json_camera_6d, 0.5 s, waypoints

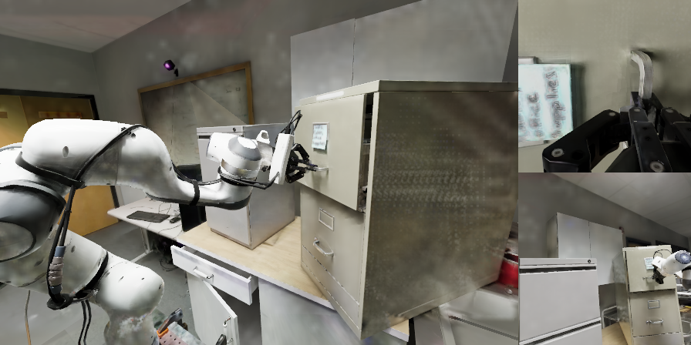R 178 -17 699, 91 16 37, -22 97 12, 11. Camera 690, -5 -97 -23
{"arm": {"position": [0.178, -0.017, 0.699], "rotation": [0.338, 0.195, -0.921, -0.224, 0.967, 0.123], "gripper": 0.011}}

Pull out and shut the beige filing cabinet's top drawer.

{"arm": {"position": [0.231, -0.025, 0.716], "rotation": [0.317, 0.199, -0.927, -0.225, 0.966, 0.131], "gripper": 0.000}}
